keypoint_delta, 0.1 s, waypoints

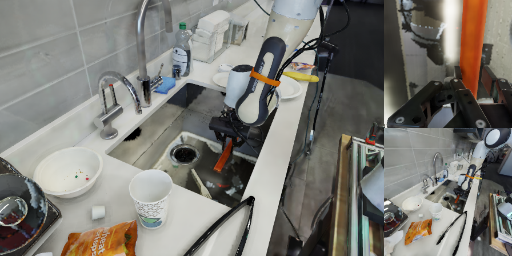R 183 678 753, 1 100 0, -90 1 44, 33. Camera 695, 3 61 79, 100 -6 0

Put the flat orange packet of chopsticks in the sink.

R501498501513501494485500508
